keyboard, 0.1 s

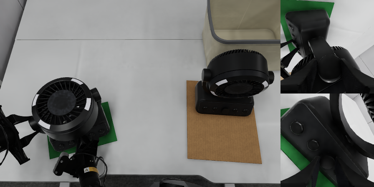R -209 810 231, -32 45 83, 49 -67 56, 26. L -328 673 239, 37 71 59, -46 -41 79, 39. Camera 854, -1 89 45, 100 2 0

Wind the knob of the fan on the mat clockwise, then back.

R> x7 L> x19
